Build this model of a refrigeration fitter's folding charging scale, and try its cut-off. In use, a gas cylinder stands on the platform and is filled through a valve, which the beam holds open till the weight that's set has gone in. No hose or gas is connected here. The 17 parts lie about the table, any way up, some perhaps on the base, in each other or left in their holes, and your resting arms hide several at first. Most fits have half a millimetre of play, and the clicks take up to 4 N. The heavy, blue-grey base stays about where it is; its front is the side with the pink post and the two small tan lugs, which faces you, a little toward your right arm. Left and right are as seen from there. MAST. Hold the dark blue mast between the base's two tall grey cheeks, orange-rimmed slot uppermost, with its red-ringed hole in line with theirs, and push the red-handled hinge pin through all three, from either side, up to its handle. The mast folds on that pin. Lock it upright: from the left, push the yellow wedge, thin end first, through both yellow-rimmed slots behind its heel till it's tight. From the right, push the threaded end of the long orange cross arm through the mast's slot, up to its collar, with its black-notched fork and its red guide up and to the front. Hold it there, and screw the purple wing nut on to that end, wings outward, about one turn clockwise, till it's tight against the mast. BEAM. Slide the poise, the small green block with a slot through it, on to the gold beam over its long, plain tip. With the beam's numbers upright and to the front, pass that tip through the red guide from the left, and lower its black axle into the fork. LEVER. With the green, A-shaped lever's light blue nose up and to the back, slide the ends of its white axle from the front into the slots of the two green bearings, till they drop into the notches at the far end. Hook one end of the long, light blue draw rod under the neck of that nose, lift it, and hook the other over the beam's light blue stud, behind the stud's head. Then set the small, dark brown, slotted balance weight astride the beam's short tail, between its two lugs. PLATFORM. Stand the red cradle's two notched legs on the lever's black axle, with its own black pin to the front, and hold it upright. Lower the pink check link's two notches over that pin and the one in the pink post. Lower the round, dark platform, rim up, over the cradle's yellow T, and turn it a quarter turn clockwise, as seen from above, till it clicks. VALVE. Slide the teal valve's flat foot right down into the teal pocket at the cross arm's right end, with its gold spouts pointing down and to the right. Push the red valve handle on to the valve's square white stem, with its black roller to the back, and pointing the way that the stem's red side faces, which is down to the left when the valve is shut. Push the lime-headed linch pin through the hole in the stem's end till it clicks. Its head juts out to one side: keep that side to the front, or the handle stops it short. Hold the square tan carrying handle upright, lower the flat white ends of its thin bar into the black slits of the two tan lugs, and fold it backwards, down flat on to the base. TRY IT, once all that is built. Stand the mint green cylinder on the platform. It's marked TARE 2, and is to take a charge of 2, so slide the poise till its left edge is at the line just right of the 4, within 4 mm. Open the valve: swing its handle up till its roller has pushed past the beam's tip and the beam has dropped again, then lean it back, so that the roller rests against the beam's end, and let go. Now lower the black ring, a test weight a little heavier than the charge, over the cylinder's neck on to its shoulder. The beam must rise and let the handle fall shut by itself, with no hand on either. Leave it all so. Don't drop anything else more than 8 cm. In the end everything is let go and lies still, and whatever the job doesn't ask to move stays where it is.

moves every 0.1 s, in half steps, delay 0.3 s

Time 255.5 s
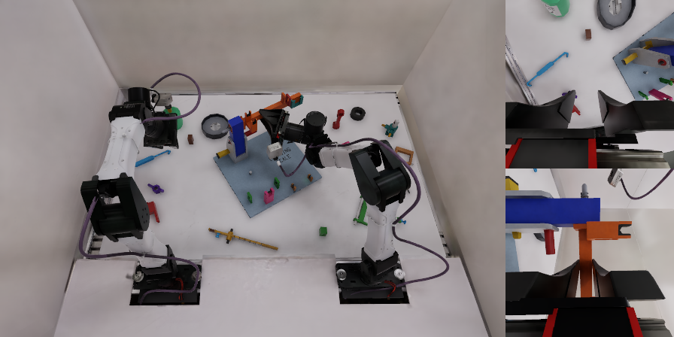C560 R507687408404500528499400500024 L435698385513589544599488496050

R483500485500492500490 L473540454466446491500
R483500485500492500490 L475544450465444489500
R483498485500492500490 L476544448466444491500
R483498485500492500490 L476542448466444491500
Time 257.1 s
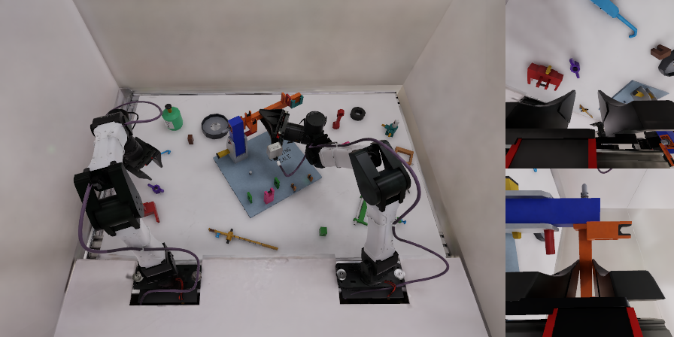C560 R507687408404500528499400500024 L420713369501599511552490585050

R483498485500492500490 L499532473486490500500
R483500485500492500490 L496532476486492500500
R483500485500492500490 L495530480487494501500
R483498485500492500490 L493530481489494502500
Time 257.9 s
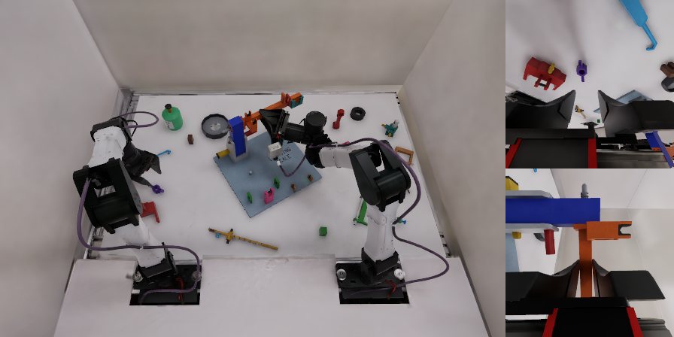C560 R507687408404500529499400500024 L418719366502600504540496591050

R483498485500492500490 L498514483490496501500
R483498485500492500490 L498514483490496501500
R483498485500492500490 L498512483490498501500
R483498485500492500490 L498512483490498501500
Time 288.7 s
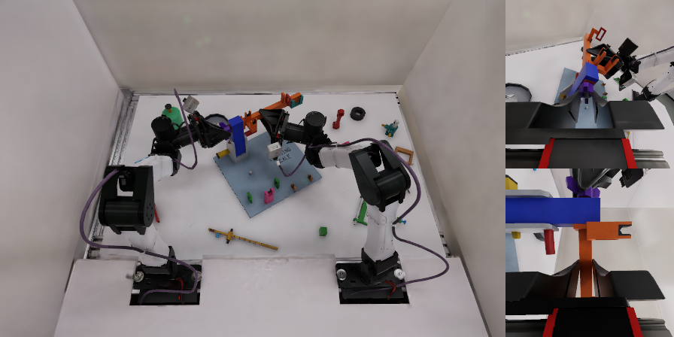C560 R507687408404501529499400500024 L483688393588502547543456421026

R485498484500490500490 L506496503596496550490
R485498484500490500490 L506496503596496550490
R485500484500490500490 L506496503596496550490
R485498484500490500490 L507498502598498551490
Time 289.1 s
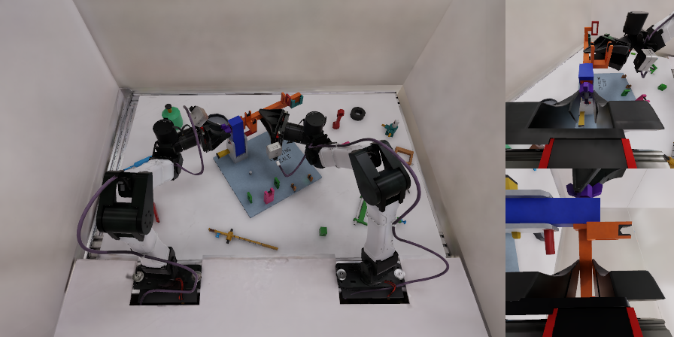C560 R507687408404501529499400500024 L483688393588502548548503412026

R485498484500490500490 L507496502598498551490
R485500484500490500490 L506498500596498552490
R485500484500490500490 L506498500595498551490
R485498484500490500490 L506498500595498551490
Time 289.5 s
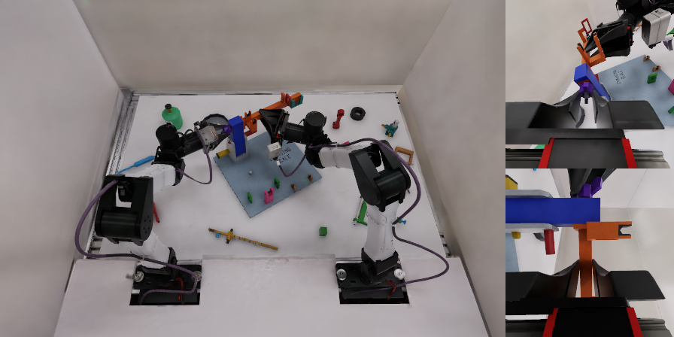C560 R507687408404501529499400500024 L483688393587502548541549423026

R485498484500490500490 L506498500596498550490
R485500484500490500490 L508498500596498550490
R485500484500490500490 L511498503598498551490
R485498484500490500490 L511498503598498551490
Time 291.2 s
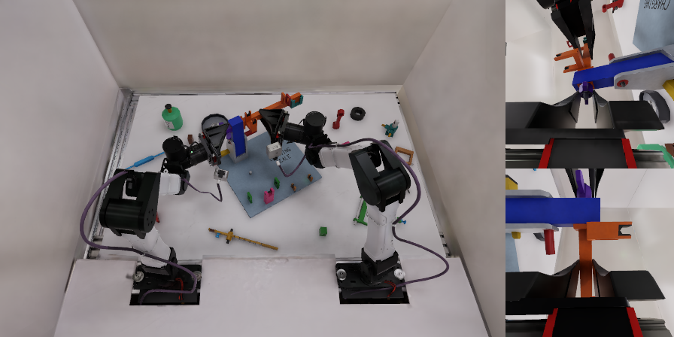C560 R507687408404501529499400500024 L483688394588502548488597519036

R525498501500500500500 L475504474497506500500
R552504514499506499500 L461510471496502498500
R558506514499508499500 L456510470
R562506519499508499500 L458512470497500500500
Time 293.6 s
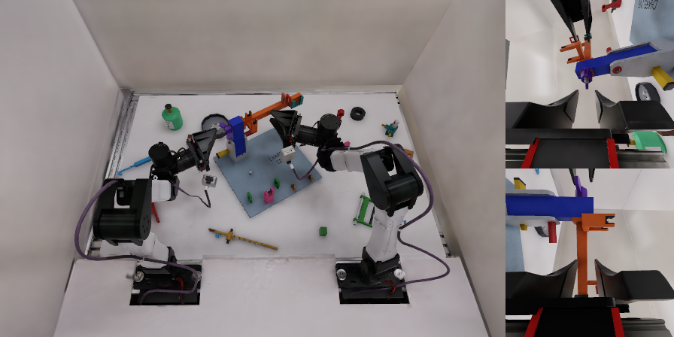C560 R516685404404499527500400498035 L475688388588501548488597519037

R500508503
R499508501
R499508501
R499508501
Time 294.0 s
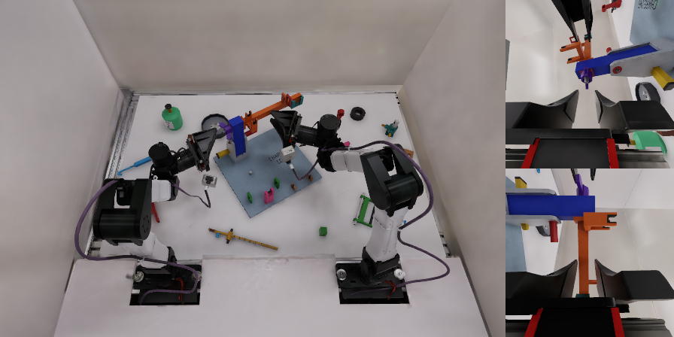C560 R517686404404500528500400499035 L475688388588501548488597519037

R499506501
hold
hold
hold
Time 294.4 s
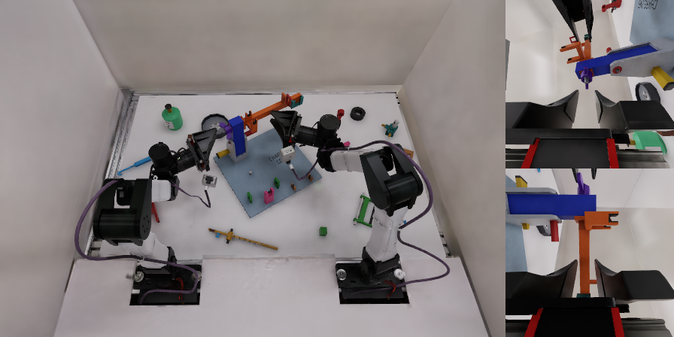C560 R517687404404500528500400499035 L475688388588501548488597519037

hold
L493500507483496494495
L487500512466492491495
L487490510454492486500
L491472505447492484500
L500458492444496481500
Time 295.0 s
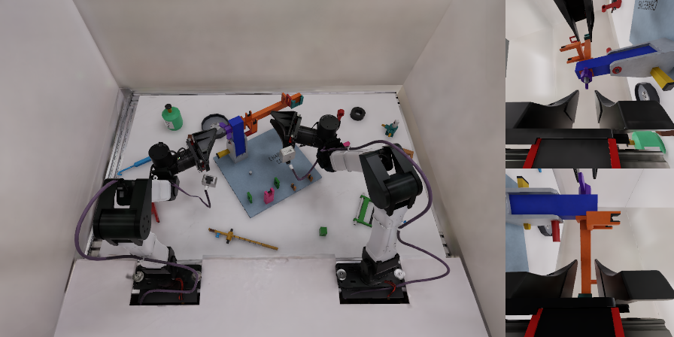C560 R517687404404500528500400500035 L475689389588502548489598516034

L508462482438500481500
L517482468433504484500
L524498458428506485500
L530516444427508489500
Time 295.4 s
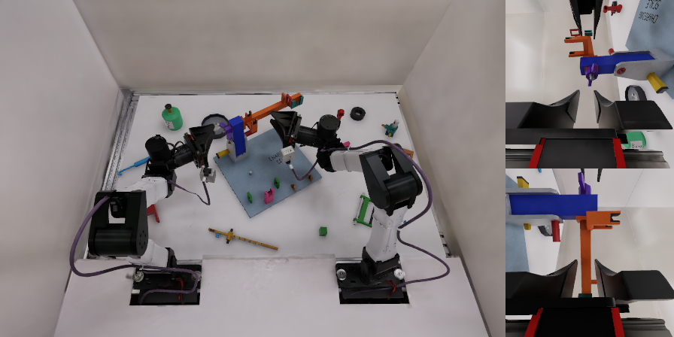C560 R517687404404500528500400500035 L474683389586506550496600496032

L537528432427510492500
L538546423431512497500
L535560420434512499500
L526556431446510501500
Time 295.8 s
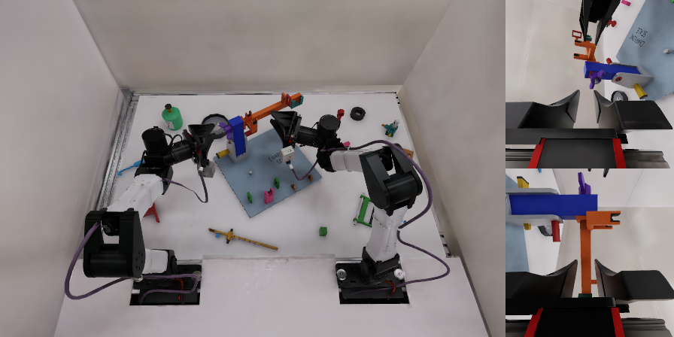C560 R517687404404500528500400500035 L475681385587514547502595469032

L525558430450512503500
L523558429455512504500
L522550433460512504500
L522552424459512506500
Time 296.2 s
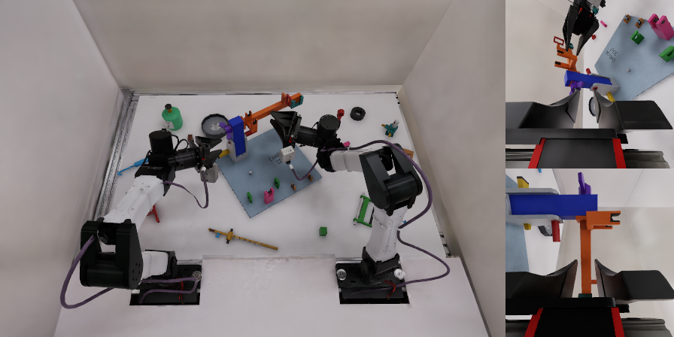C560 R517687404404500528500400500035 L479689376589525538501582443032

L519556416456514506500
L516548424463512505500
L514552416462512506500
L513556408457514507500
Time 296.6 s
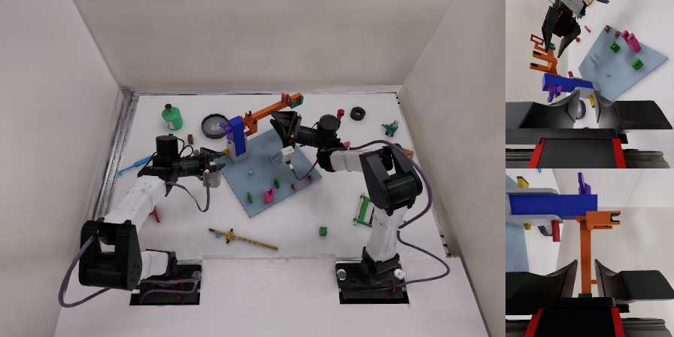C560 R517687404404500528500400500035 L482697367590535527496568426032

L512548414462514506500
L510548408460514507500
L507550400457514507500
L506544407462514506500
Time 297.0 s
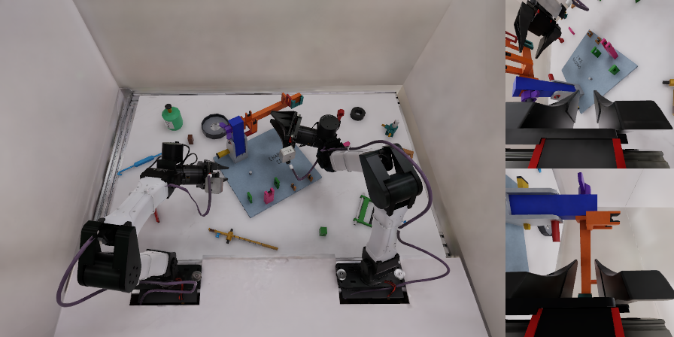C560 R517687404404500528500400500035 L484703360590540519493555417032

L504542400460514507500
L502538397459514509500
L503532407464514506500
L500536401462514509500
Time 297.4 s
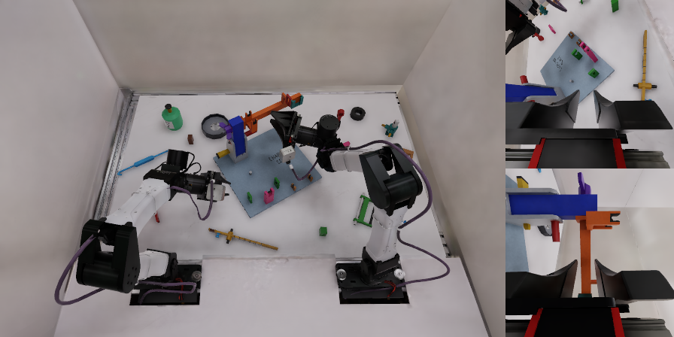C560 R517687404404500528500400500035 L484710349589546507487538408032

L497538401460514507500
L497538404463514507500
L496538411464514506500
L497536421467512506500
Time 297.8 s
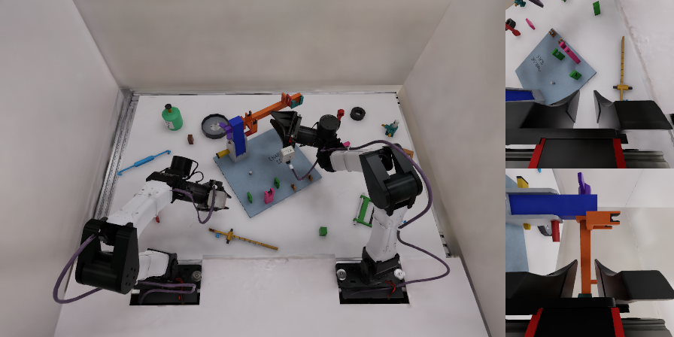C560 R517687404404500528500400500035 L485715338587549495482522404032

L498536428470510506500
L499530435474510505500
L504522444480508502500
L508518454484506501500
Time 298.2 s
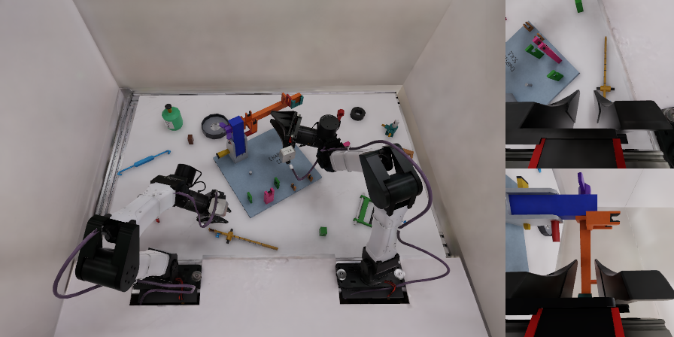C560 R517687404404500528500400500035 L484720331585551486478510403032

L511514459487506501500
L511512468490504498500
L512508475493504498500
L512510472493504498500
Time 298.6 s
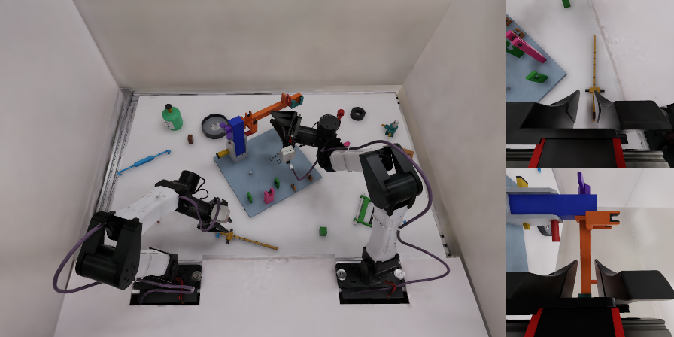C560 R517687404404500528500400500035 L485724325583552480475502403032

L512506475494504497500
L508502479
L505498485
L503496486
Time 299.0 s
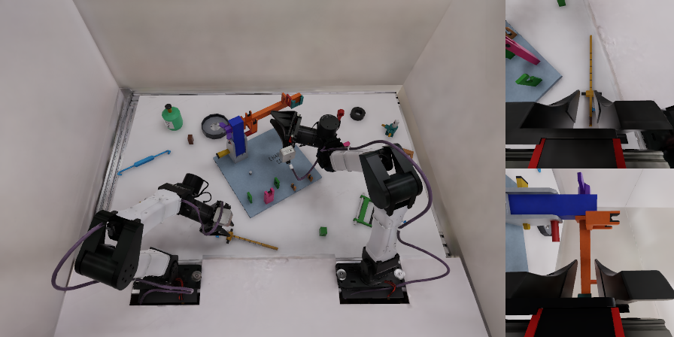C560 R517687404404500528500400500035 L486726323583552478474500403032

L503496483
L502496482
L502496482
L500496486
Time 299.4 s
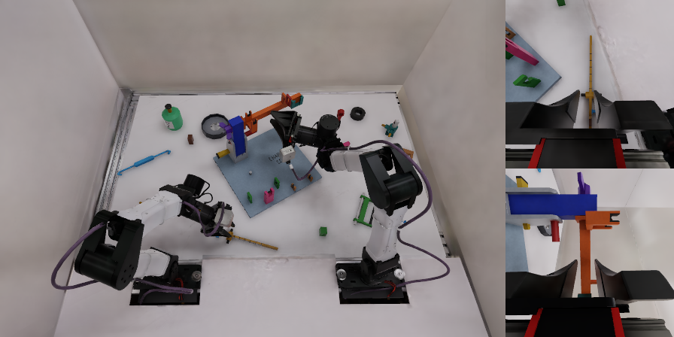C560 R517687404404500528500400500035 L487726322583552478475500403032

L502496490
L502496493
L502496493
L502496493
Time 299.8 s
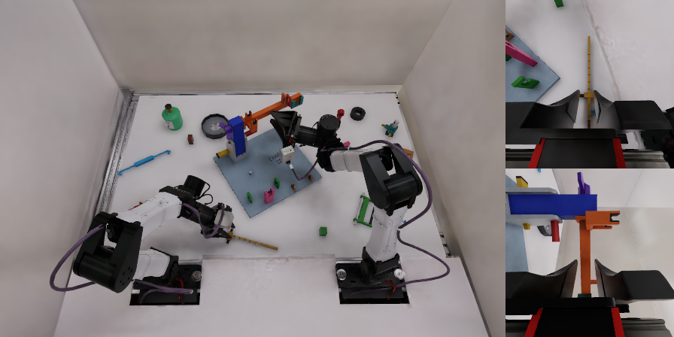C560 R517687404404500528500400500035 L487726322583552478474501404032

L502498496
hold
hold
hold
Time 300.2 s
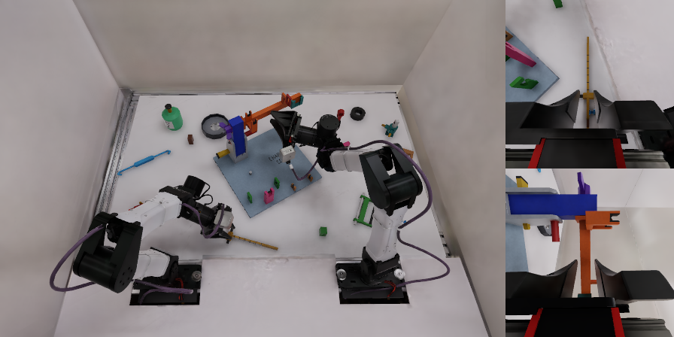C560 R517687404404500528500400500035 L487726321583551477474499404032

hold
hold
L515506508506498500500
L529510514510494499500
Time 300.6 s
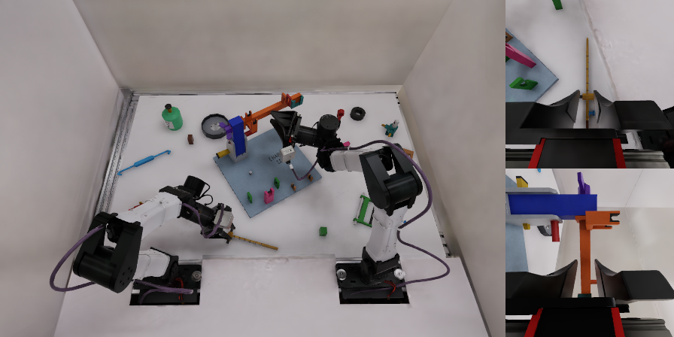C560 R517687404404500528500400500035 L487726321583550477473499404032

L537516510510494499500
L535514517513492499500
L532514522511492500500
L528518523511492503500
L519514526511492503500
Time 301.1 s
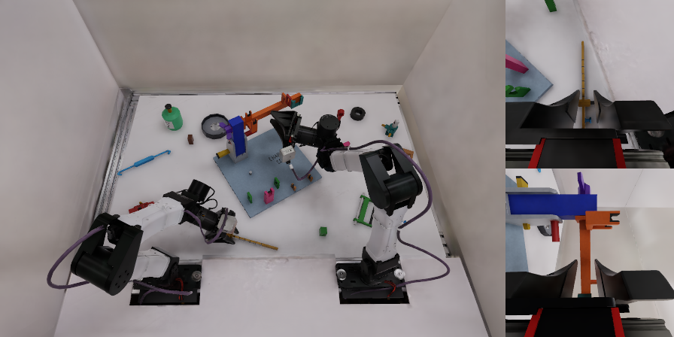C560 R517687404404500528500400500035 L491728317583549474471498404032

L516516523508492503500
L515514522508492503500
L514512520508492503500
L514512520510492505500
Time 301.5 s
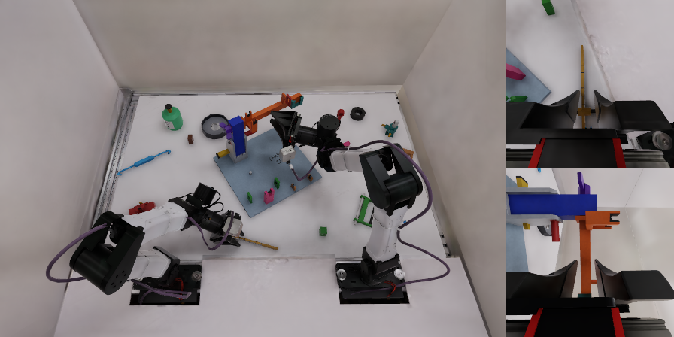C560 R517687404404500528500400500035 L494729316583549474471499404032

L515512522510492505500
L514514517508494503500
L512516513507494504500
L507514516507494504500
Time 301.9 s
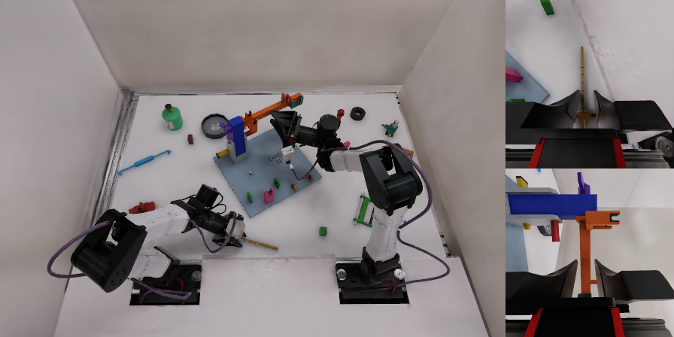C560 R517687404404500528500400500035 L496731316583549474471499404032

L507508519508494503500
L504506524510492502500
L504504524510492502500
L502506523508492503500
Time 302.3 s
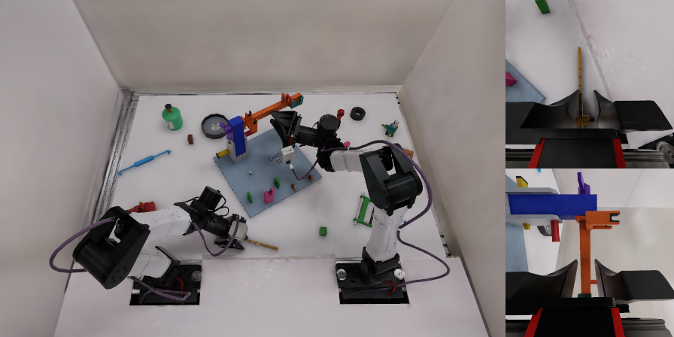C560 R517687404404500528500400500035 L497732314583549472470498405032

L502504523508492503500
L502504520508494503500
L502502514507496502500
L501502507
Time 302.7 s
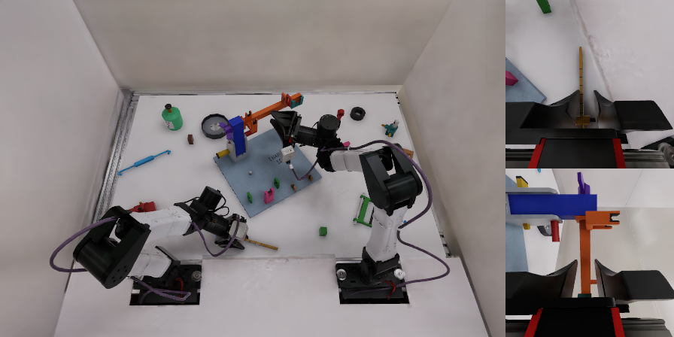C560 R517687404404500528500400500035 L497732315583550474471498404032

hold
hold
hold
hold
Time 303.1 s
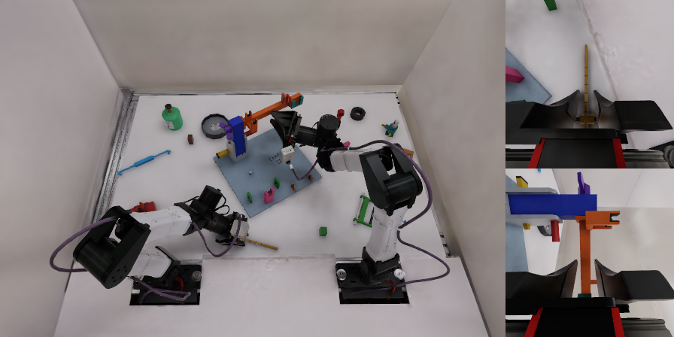C560 R517687404404500528500400500035 L498733317583551478473502404032

L500500497499502499467
L499500499500500500467
L499498499500500500480
L499500499499500501495
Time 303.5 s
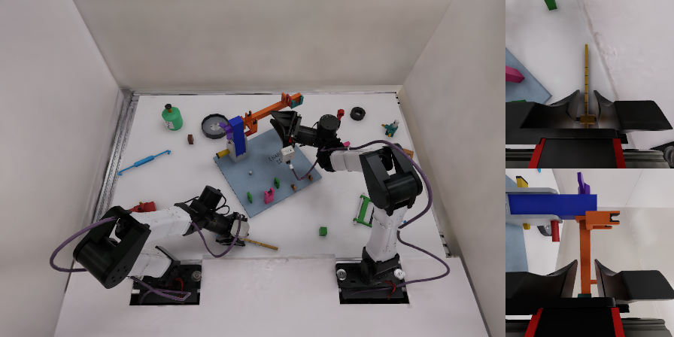C560 R517687404404500528500400500035 L498733317583552478473502404026

L499500499500500500495
L499500499500500500495
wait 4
R507502496489512502511
R516506493476522504511
R525508482464534506508
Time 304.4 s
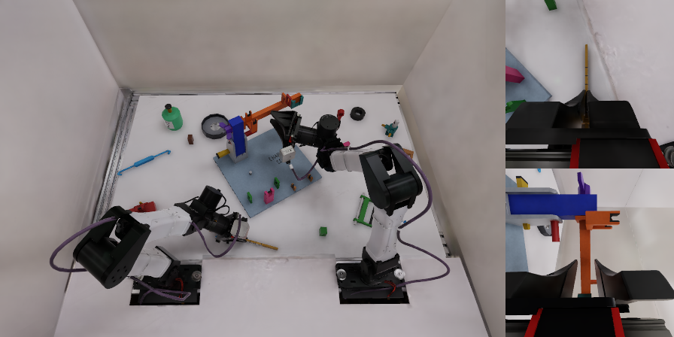C560 R517687404404500528500400500035 L498733317583551478473502404006

R529504470457540507500
R532496464456544509500
R535500464454546510500
R541514464450546508500
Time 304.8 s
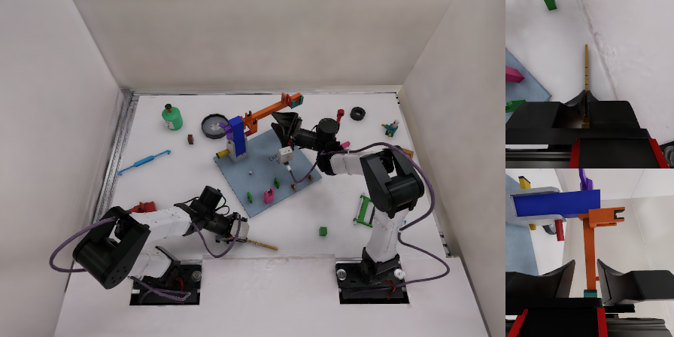C560 R518689402408503538501401511046 L498733317583551478473502404006

R544528462447548508500
R546534459446548507500
R545536455446550507500
R548538452447550506500
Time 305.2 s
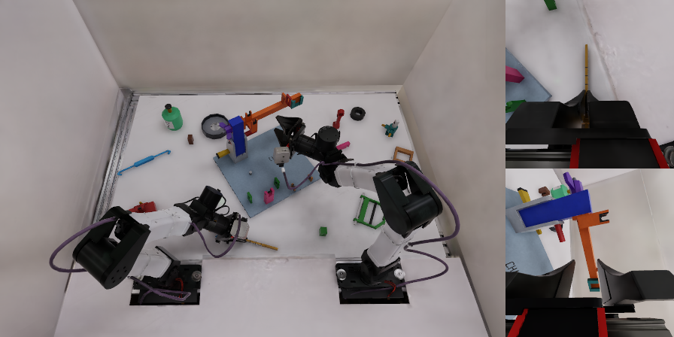C560 R521687397415507552508404525046 L498733317583551478473502404006

R552544451447550506500
R555548448447552506500
R555548448447552508500
R555548445447552508500
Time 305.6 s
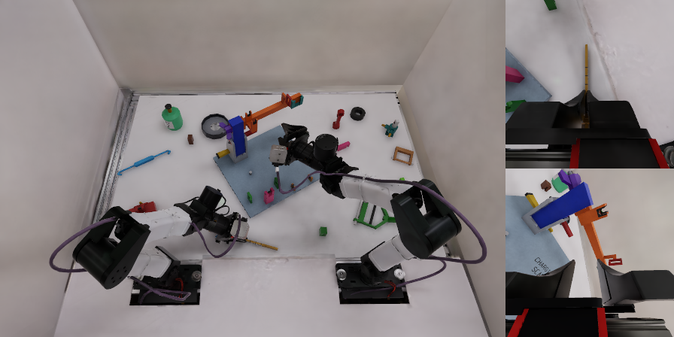C560 R524687390426516565518411542046 L498733317583551478473502404006

R557548444447552508500
R558548442449552507500
R557544441452552507500
R554534441453552509500
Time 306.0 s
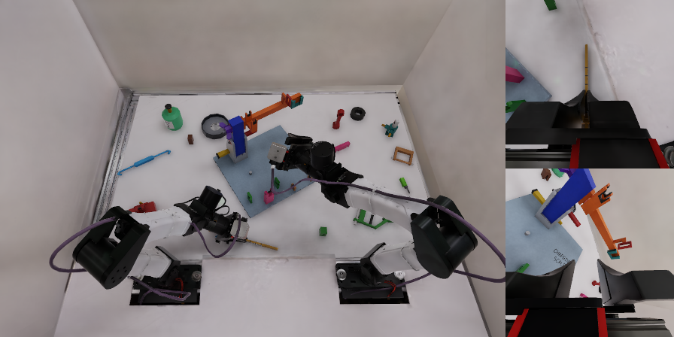C560 R529691381441531575533424557046 L498733317583551478473502404006

R551524441454554510500
R551520441456554509500
R551522441456554509500
R553528439456552506500
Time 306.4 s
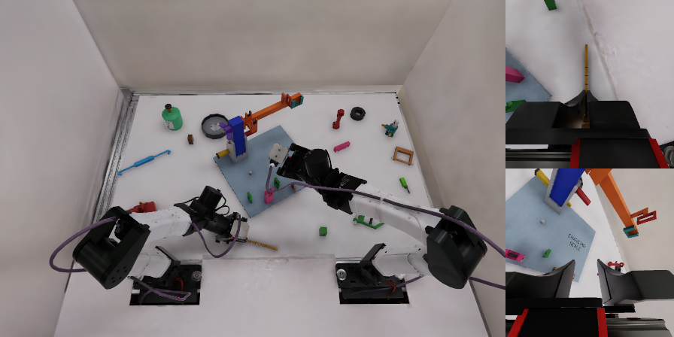C560 R534696373455545577545437563046 L498733317583551478473502404006

R551532438457550504500
R550528436457548504500
R549526438457548504500
R547526439457548504500
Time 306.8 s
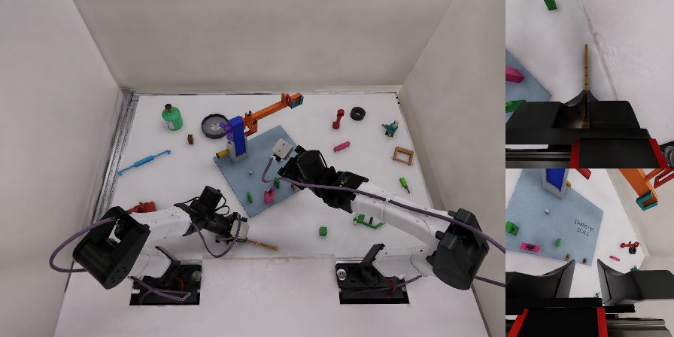C560 R538698365469559575561452563046 L497733317583551478473502404006

R546528438457548504500
R543532435455546501500
R542532433453544503500
R539530433453544503500
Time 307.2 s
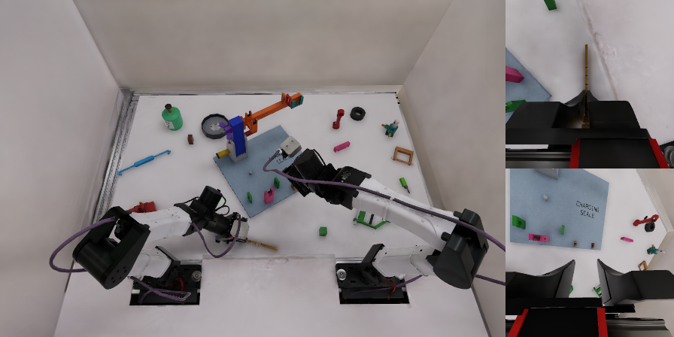C560 R543700356481573566577469556046 L497733317583551478473502404006

R539530433455544504500
R539530433455544504500
R540530435455546504500
R542534433453546503500
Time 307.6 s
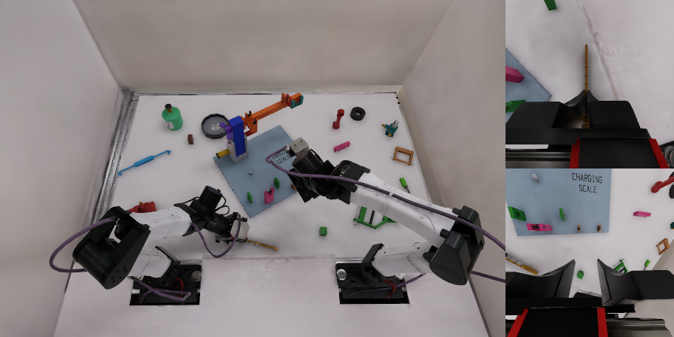C560 R546702349489582556586480547046 L497733317583551478473502404006

R540536432452544501500
R540536432452544501500
R537536432452544501500
R536536430452544501500
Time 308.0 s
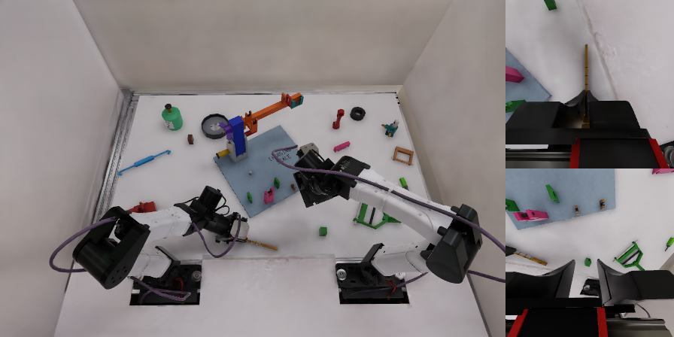C560 R550705341495591541594491532046 L497733317583551478473502404006

R536540427450542503500
R536544430452540501500
R537546435455538501500
R530534447465528500500
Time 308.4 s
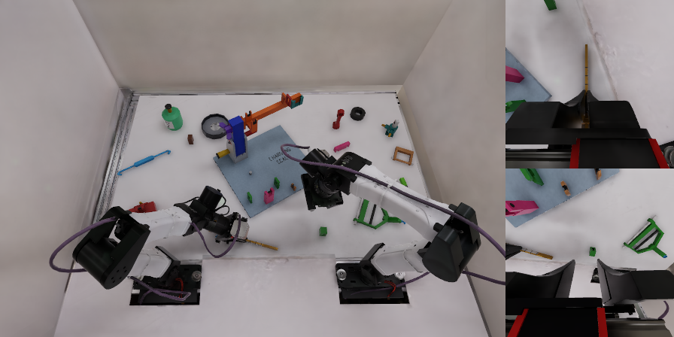C560 R553709334497597522599501511046 L497733317583551478473502404006

R525534457472518496500
R522532465479510495500
R522534468482508492500
R522534474485508492500
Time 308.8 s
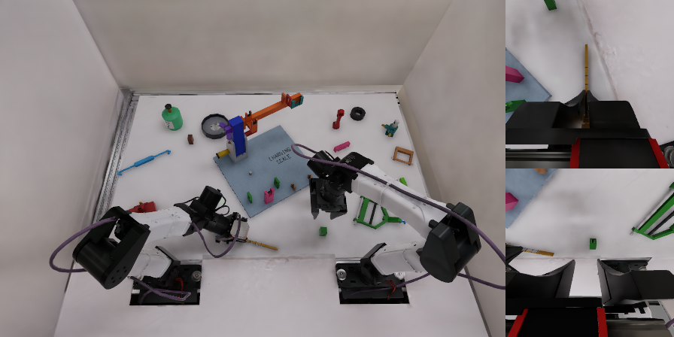C560 R555713329496599510600504497046 L497733317583551478473502404006

R520532478487508493500
R520532481489508494500
R520532481489506494500
R519528482489506494500
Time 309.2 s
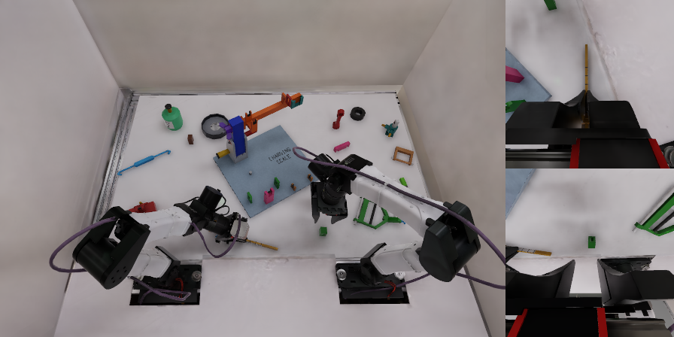C560 R556716327497600505600503495046 L497733317583551478473502404006

R517522484489504494500
R517518484489504494500
R518516481489504494500
R519514479489504494500
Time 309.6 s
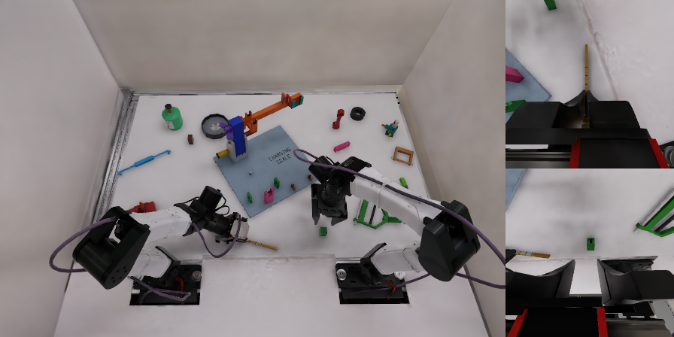C560 R557718327497600505600503494046 L497733317583551478473502404006

R519514479489504494500
R519514479489504494500
R518512481490502493500
R510506485493502496500
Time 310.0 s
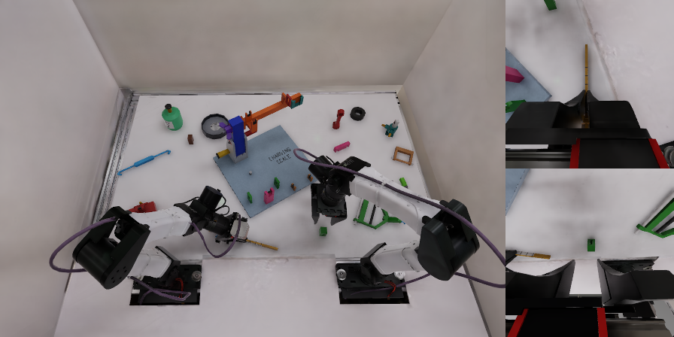C560 R557718327497600505600504493046 L497733317583551478473502404006

R507502490494500497500
R504500493
R503500494
hold
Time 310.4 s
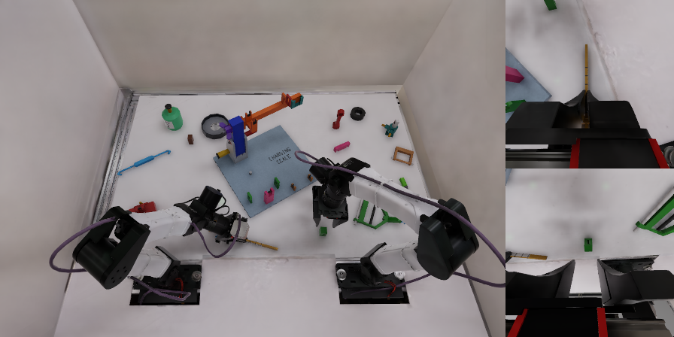C560 R558720326498600502600502492046 L497733317583551478473502404006

hold
hold
hold
R496516507504496502500
